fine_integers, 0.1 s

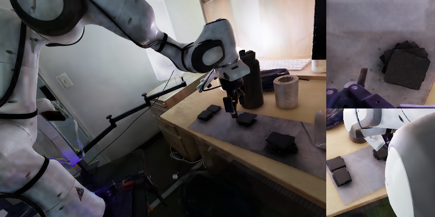R 652 148 64, 3 -1 -100, 78 62 2, 88. Camera 387 -373 457, -1 91 -42, 91 -17 -38
65163,14819,6449,13515,28045,84,8780

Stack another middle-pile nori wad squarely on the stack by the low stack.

66848,14406,3883,17560,26027,27,8800
